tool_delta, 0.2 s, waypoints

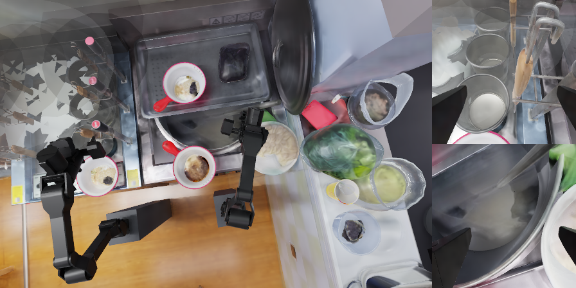R 108 1007 231, -9 92 38, 96 18 -22, 85. L -491 865 151, -15 64 75, 98 0 19, 85. Camera 1146, 0 99 16, 100 0 0

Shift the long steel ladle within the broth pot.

R555540477493531532501 L500500500500500500500
